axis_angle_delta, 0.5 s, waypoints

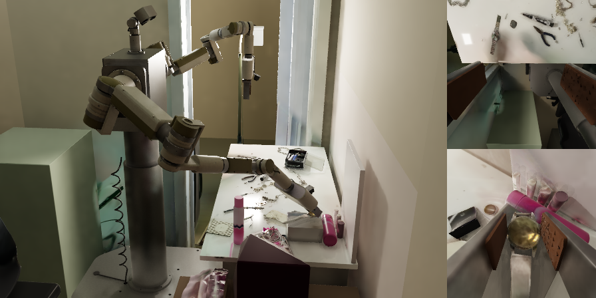R 684 -217 96, 57 41 -71, 59 -80 1, 37. L 404 373 374, -2 0 -100, -2 -100 0, 84. Camera 523 -1775 890, -10 93 -34, 99 11 0

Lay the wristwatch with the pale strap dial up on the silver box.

right position: -0.3 0.0 -1.9; rotation: -0.54 0.83 -0.12 0.3; gripper: 3.1
